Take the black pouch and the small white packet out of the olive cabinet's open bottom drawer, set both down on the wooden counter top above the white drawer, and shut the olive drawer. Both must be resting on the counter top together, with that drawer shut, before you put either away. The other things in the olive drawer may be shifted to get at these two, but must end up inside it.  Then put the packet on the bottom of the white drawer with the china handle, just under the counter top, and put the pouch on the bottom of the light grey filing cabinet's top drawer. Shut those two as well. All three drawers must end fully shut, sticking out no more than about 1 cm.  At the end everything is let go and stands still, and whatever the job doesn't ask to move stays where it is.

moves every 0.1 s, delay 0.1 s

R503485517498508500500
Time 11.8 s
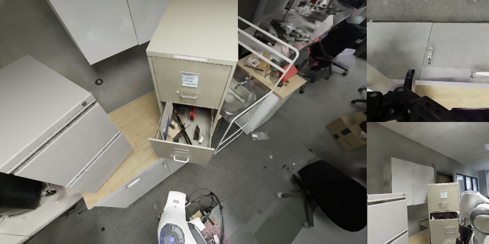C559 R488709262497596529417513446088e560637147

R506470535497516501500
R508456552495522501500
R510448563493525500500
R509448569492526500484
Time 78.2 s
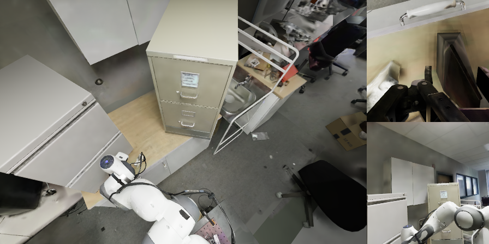C559 R398772313490599509407494463054e489656241

R487515510
R487516510
R487515510
R488512510
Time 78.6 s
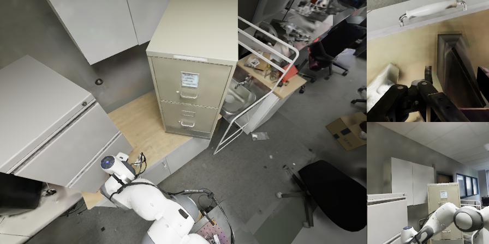C559 R398774314490599508407494463054e488657242

R488510510
R488507510502499501460
R488506510502499501460
R489506509502499501460
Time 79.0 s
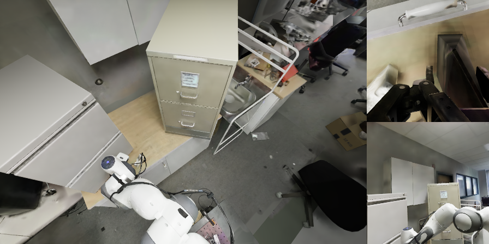C559 R398775314489599509407493463042e488658242

R490507509502499501460
R491507508502499501468
R494507507501499500476
R496507504501499500479
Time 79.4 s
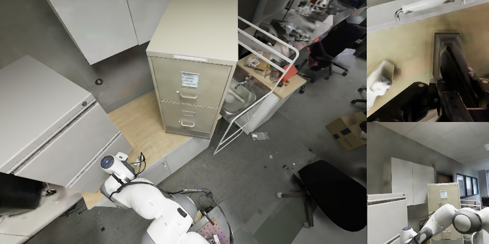C559 R396775316489599510408493462022e487659243

R498506502500500500479
R500505501500500500479
R501505500
R501505499
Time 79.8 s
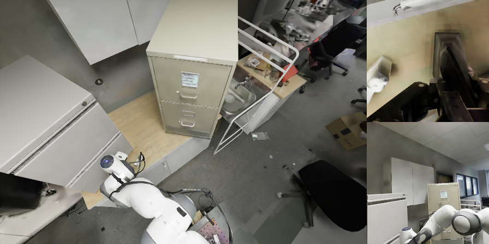C559 R395775316488599510408493462022e487660243

R501505499
R501505499
R501505499
R501505499
R501505499
R501505499
R501505499
R502505499
R502505499
R502505499
R502487498
R502469498
R507454500
R512442500
R525443505499501499490
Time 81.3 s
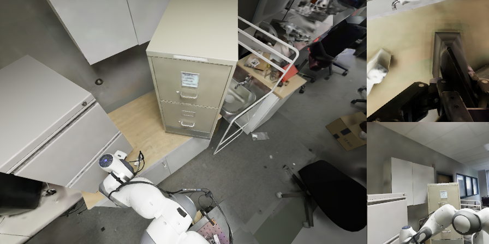C559 R394769318488599512408493462022e488658242

R537450509499502499490
R546459512498502499490
R541472505497502499490
R542478504497502499490
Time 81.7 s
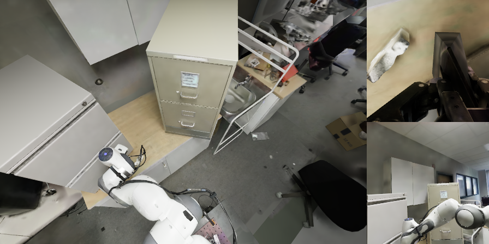C559 R402758326488598514407494465022e492653242

R543480504497502500490
R546480507497501500490
R539481503497501500490
R541481506
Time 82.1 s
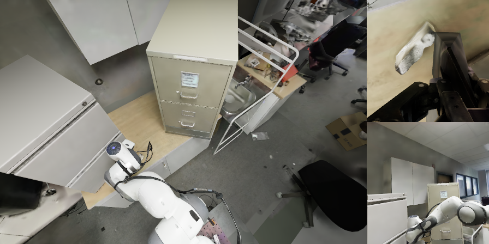C559 R413756332489598514406494468022e497650243

R542482507498501500490
R545483509498502500490
R537485504497502500490
R538486505497502501490
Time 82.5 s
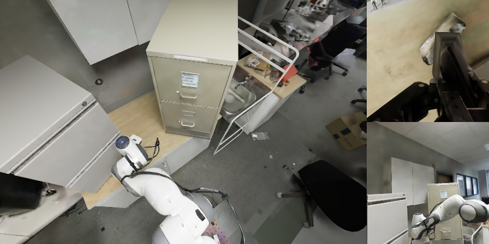C559 R422754339490598514405494470022e500649244

R539487507497502501490
R543488510
R536488506498501500490
R536489507498501500490
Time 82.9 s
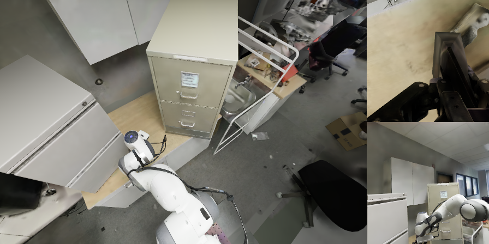C559 R431754345490598515404494473021e504649245

R536490508498502501490
R539491512498502501490
R532491507
R533493510498502501490
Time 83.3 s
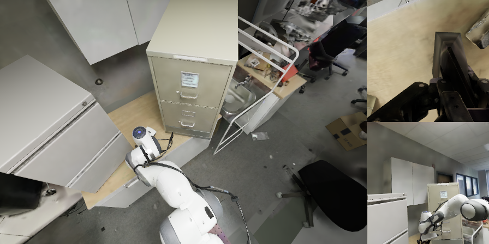C559 R443755352492598515403495476021e507649247

R532496512498502501490
R535498517498502502490
R527498513
R527500517499502502490
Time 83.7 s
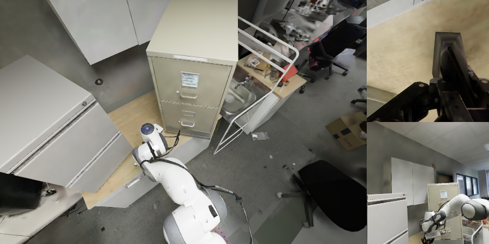C559 R452756357492599515402496478021e509649249

R527501520499502502490
R529502524499503502490
R522501520499502502490
R524503521499502502490
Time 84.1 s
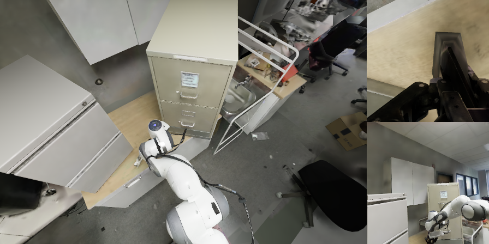C559 R461758364494599516402497482021e512652252

R525505523499502502490
R528506526500503503490
R522504521499502503490
R522508521500502503490
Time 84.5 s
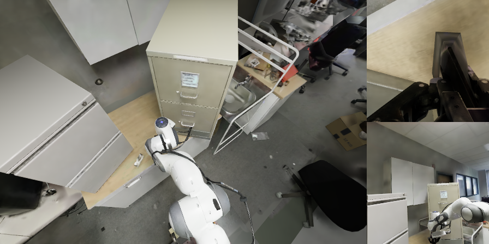C559 R469762370494599516401497485021e513656256

R519510520500502502490
R513508516
R507511511
R501512507500500503490
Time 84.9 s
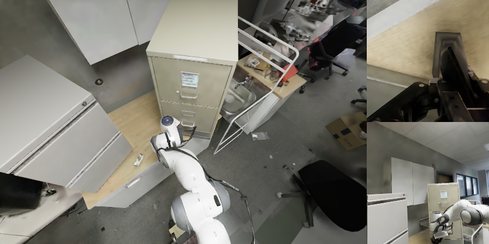C559 R475767375496599516401498487021e514660259

R499512504500500503490
R498509503500500503490
R499506502500500503490
R499503502500500503490
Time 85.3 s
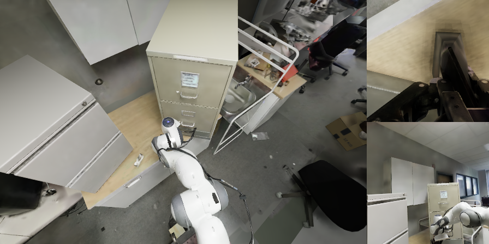C559 R475773375495599516401497487021e514664261

R499502502500500503490
R499501502500500503490
R499501502500500503490
R499502501500500503490
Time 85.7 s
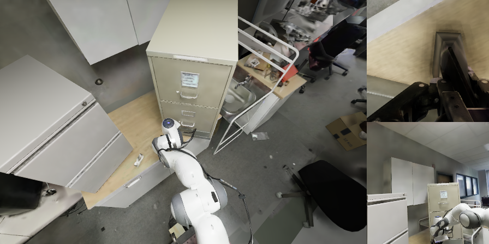C559 R475775376495599516401497487021e514665261

R499503501
R500502501
R500502500
R500502500
R500502500
R500502500
R500502500
R499502499
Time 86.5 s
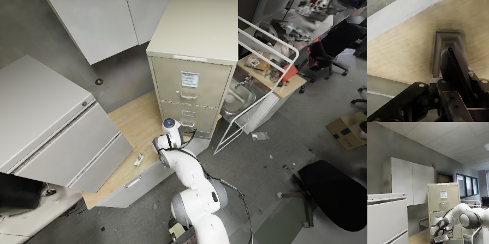C559 R475775376494598516401496488021e514665262

R499502499
R499502498
R499502498
R499502498500499501534
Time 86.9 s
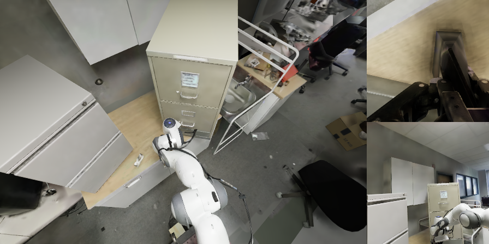C559 R475775376493598517401495488021e514666262

R499502498500499501534
R499502498499500501533
R500499497499500500525
R499495498500500500516
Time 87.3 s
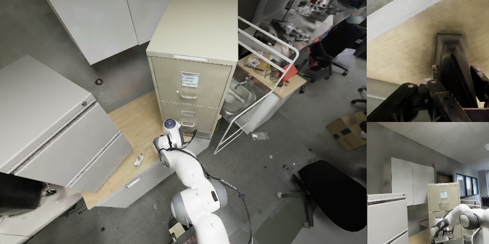C559 R475778376493598516401495487047e514666262

R499492499500500500508
R499492499
R500493499
R501494498
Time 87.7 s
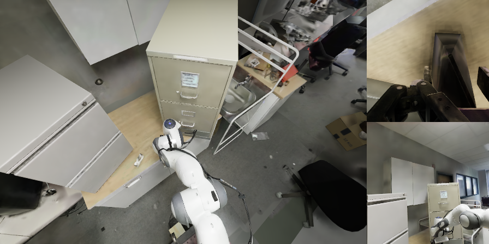C559 R474776377492598517401495487055e514666262

R502496497
R502499496
R502501496
R502501496
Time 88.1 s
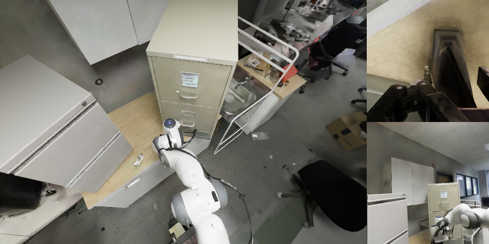C559 R475775377493598517401495487055e514665261

R503479493
R505456490
R504440486500500501500
R502433482500501502500
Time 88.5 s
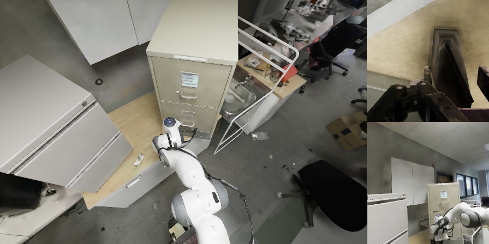C559 R475767376493598517401495487055e515661259

R488437472499504506500
R474444464499507510500
R462449459499510512500
R457452456499511514500
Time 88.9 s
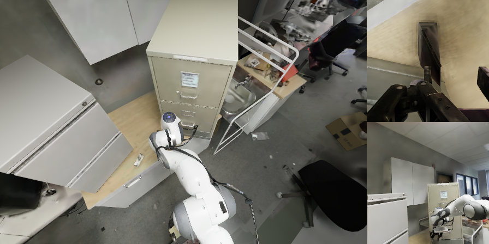C559 R468748369485597517401487491055e517649251

R457451458499512514505
R458450460500512515505
R459449463501512515508
R460449465501512515500
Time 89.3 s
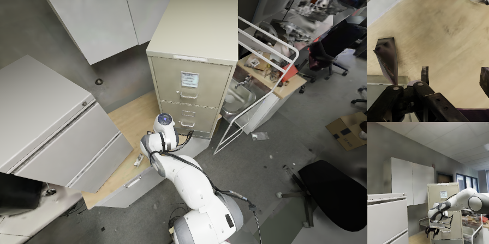C559 R452730356471594517405470500062e518638240

R461449466501512515500
R461448468501512516500
R461448469502512517500
R462447470502511517500
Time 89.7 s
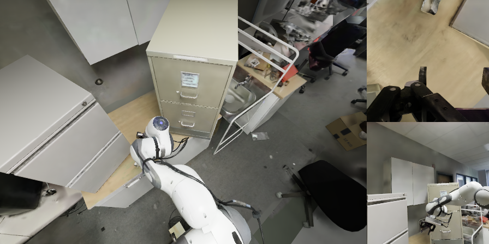C559 R438713346457588521411455507064e519631230

R463446470501511517500
R463445471501511517500
R463444473501511517500
R463444474501510518500
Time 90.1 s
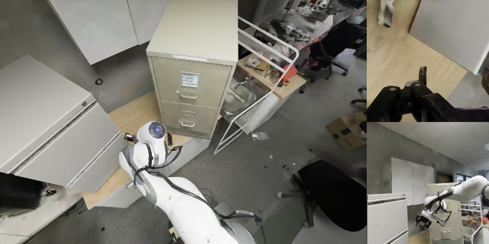C559 R426698338446581524419442512064e520627222

R463444475501509518500
R464443476501509519500
R465443477501509519500
R465442478501509519500
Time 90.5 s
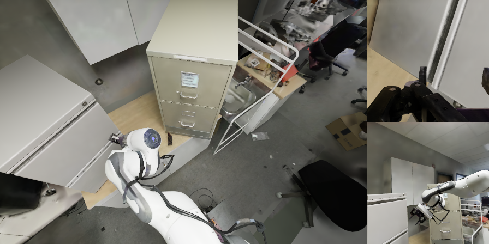C559 R413680329433569528432428514064e521624214

R465442479502508519500
R465441479502508520500
R464440481502507520500
R464440482502507520500
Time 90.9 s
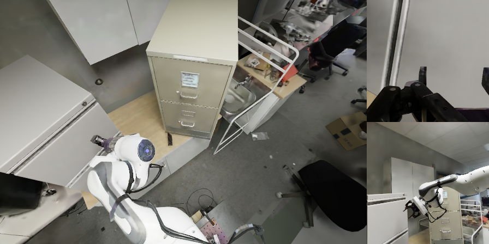C559 R401662320423554533448416516064e521622207

R462439486503506520500
R459438490504505521500
R470456499503504516500
R483474507502503510500
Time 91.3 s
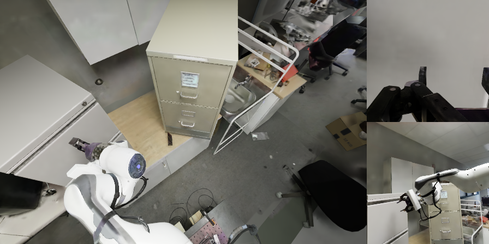C559 R389645311415538536464408514064e520621204

R493489515501503505500
R497495518500503504500
R497496518500503503500
R497496518500503503500
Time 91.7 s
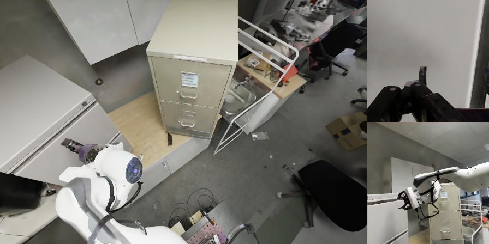C559 R388643312415536537467407513064e519622205

R496497515500503503500
R497498510
R497499505
R498498500
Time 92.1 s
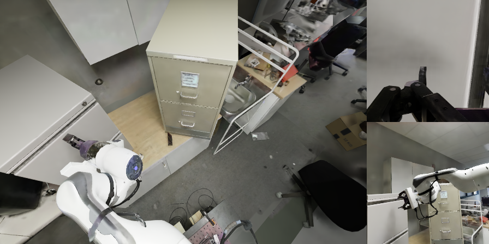C559 R388643315415534539469406514064e518622207

R499498498
R501498497
R502500497
R502501498
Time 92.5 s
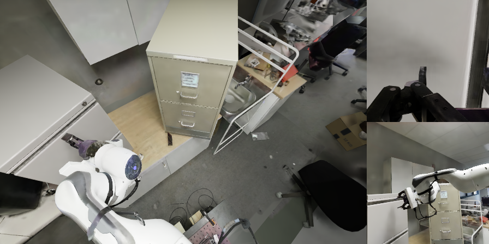C559 R387643315414534539469406514064e518622207

R503501499
R503501498
R502501498
R502501498
R502501498
R502501498
R502501498
R502501498
R502501498
R502502498
R501501499
hold
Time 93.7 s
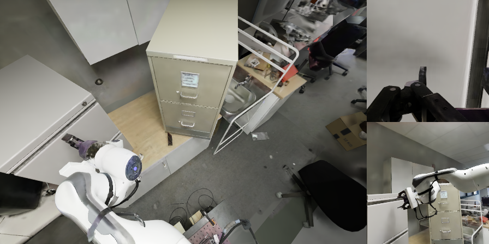C559 R388643315415534539469406514064e518622207

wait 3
R492504505
R485507510
R479509513
R475509516
